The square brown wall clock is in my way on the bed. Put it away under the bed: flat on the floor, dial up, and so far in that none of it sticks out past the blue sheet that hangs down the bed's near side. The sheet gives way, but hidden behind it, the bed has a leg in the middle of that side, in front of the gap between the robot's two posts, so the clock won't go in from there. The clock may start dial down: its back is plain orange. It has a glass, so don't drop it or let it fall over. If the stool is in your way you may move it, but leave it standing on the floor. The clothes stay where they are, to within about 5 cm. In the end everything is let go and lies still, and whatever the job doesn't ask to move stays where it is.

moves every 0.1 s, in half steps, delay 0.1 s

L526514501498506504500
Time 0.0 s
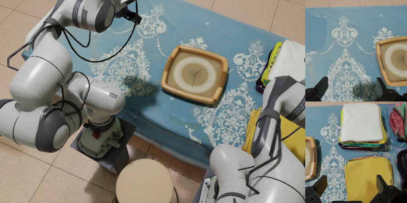C562 R633713378523588542588500453088e548668253 L476712464524587542587500450088e419667325

L552528501495512508500
L569532506493512509500
L565528508495510508500
L561526505495512508500
L559528502495512508500
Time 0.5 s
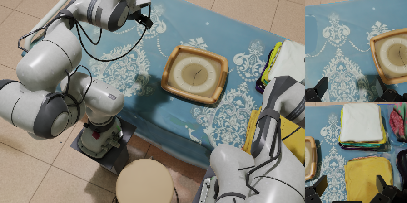C562 R633713378523588542588500453088e548668253 L489719464522591536581504442088e421658334

L561528505495512508500
L563526504495512508500
L563528504495510508500
L561528505495510508500
L563528504495512508500
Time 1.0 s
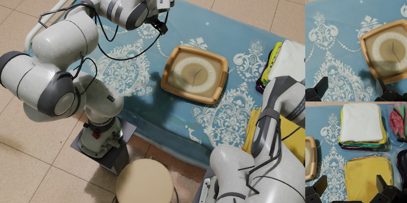C562 R633713378523588542588500453088e548668253 L505727465518594530574507433088e426649348

L561528505495512508500
L561528505495512508500
L562528507495512508500
L560528504495512508500
L561528505495512508500
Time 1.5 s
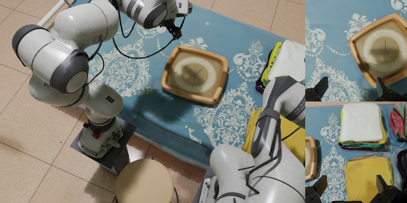C562 R633713378523588542588500453088e548668253 L521735465515596523565508424088e436642362

L561528505495512508500
L561528505495512508500
L560530506494512510500
L561528505494512510500
L561526505496512509500
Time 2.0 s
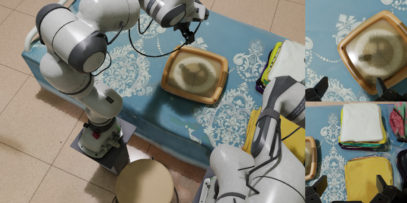C562 R633713378523588542588500453088e548668253 L536743466510598517555509417088e448640377

L560528506495510508500
L560530506495510508500
L561528505493512509500
L561528505494512510500
L561528505494512510500
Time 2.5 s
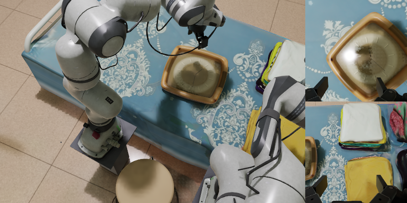C562 R633713378523588542588500453088e548668253 L553752466503599510543508410088e462643393

L561526505496512509500
L561528505496512509500
L560528506496512509500
L560526504495512508500
L561528505493512509500
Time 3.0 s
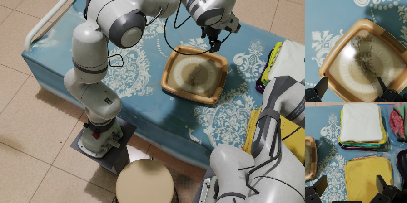C562 R633713378523588542588500453088e548668253 L567759467497600507533507406088e474649405

L561528508494512510500
L561528508496512509500
L562528507496512509500
L561526505494512510500
L561526505494512510500
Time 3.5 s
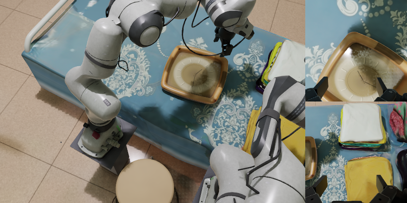C562 R633713378523588542588500453088e548668253 L582767468490599503521505402088e488662415

L564528506495512508500
L562528507495512508500
L559524509496512509500
L558534507496510509500
L552538506495510508500
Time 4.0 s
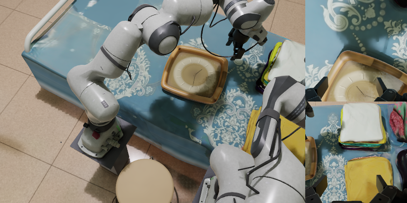C562 R633713378523588542588500453088e548668253 L598775468483598500510501401088e503681420

L544536507497508507500
L523532507
L509526504
L499524503
L500522504
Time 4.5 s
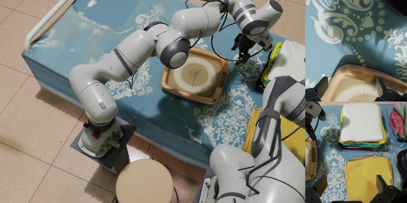C562 R633713378523588542588500453088e548668253 L605785468479598499506500400088e513699420

L504520502
L504516502
L504512502500502500500
L501514502
L502514503
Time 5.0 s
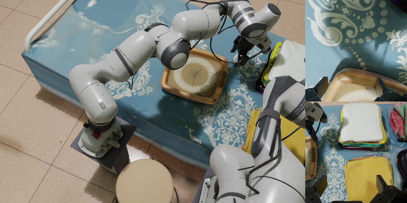C562 R633713378523588542588500453088e548668253 L605789468479598498505499400088e513701420

L502512503
L502504503
hold
hold
hold
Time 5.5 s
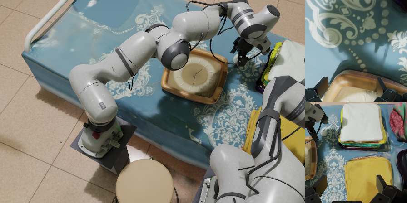C562 R633713378523588542588500453088e548668253 L606791469479598498505499400088e514703421

hold
L499530503
L500558504
L501580506500498500500
L501574506
L496544505
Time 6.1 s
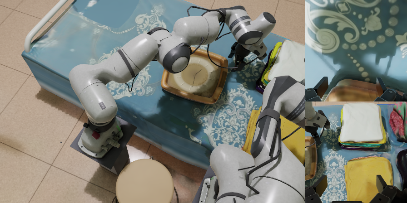C562 R633713378523588542588500453088e548668253 L605803469478598498505499400088e514707421

L489528502
L474510499
L464502498
L455498494
L451498492
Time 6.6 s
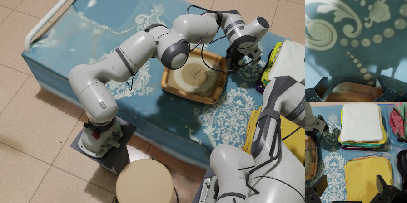C562 R633713378523588542588500453088e548668253 L600808470478598498506500400088e512703423

L437502489500502500500
L426500489500504500500
L422498486500506500500
L424498485
L426498486500506500500
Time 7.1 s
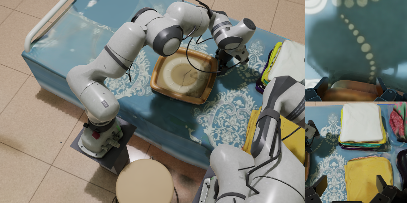C562 R633713378523588542588500453088e548668253 L584808467478598499503500400088e503685424

L426500489
L424498490500504500500
L426498489500504500500
L426498489502506499500
L427498490500506500500
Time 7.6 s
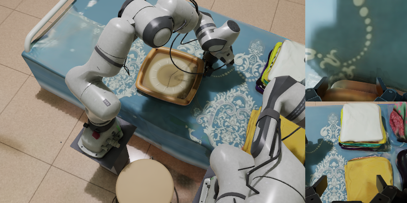C562 R633713378523588542588500453088e548668253 L566808465478598500499500400088e494672423

L423498492500506500500
L424498494
L424498494501504497500
L425498491499506498500
L424498494
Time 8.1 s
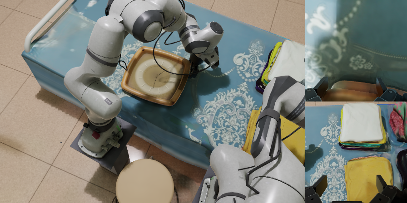C562 R633713378523588542588500453088e548668253 L547808463479598501494500400088e485663420

L425498496500504500500
L425498496500506500500
L422498495
L424498497500504500500
L426498497502506499500
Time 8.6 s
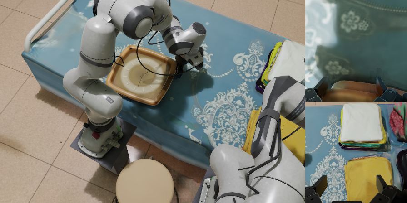C562 R633713378523588542588500453088e548668253 L529808462479598501490499400088e477656417

L426498497500506500500
L424498497500504500500
L452500501
L458500500500504500500
L461500498
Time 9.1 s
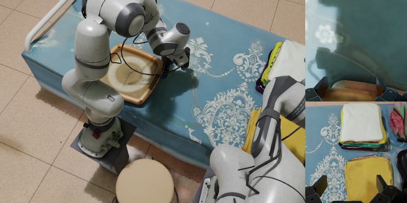C562 R633713378523588542588500453088e548668253 L514807463479598502487500401088e470651414

L449498500
L465498500
L477498500500502500500
L480500498
L473500498501502502500
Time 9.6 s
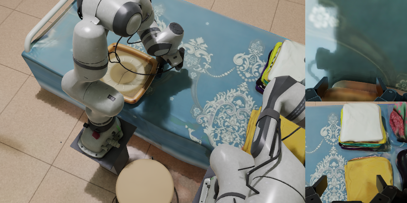C562 R633713378523588542588500453088e548668253 L506807463479598502485499401088e468650413

L473500498
L478500499
L481500500500502500500
L478500499
L478498499
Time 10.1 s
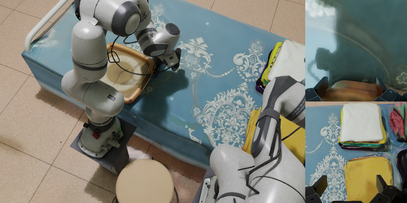C562 R633713378523588542588500453088e548668253 L502807463479598503483500401088e466649413

L486498499
L492500498
L495500499
L495500499
L495500499
L495500499
L496500498
hold
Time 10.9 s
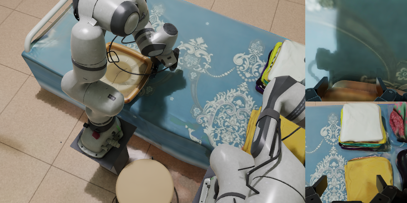C562 R633713378523588542588500453088e548668253 L500807463479598503483500401088e465649412

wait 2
L474500504499502498500
L449500507
L428500513499504498500
L433498512502506499500
L443498511502506499500
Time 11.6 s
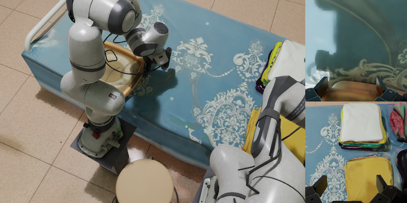C562 R633713378523588542588500453088e548668253 L487807464480598503481499402088e461647411

L442498512
L437500515500504500500
L438500516500506500500
L441500514
L439498515500506500500
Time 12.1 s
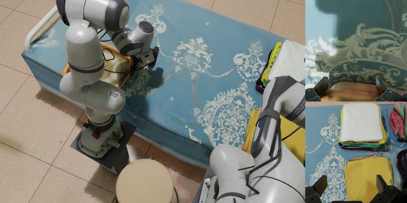C562 R633713378523588542588500453088e548668253 L473807466480598504477499403088e456646411

L438498516500506500500
L438498516502504499500
L439498518502504499500
L439498518500506500500
L443498518
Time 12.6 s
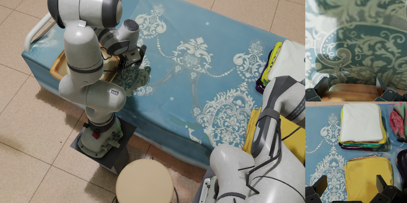C562 R633713378523588542588500453088e548668253 L456807470480598505473499404088e450646411

L454500516500504500500
L464500514
L481500511
L481500511
L481502511502502499500
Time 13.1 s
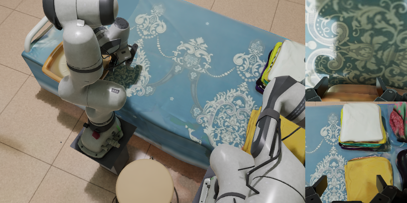C562 R633713378523588542588500453088e548668253 L448807472480598505472499404088e447646412

L477502512
L481502511
L485500509500502500500
L486500511
L483500510500502500500
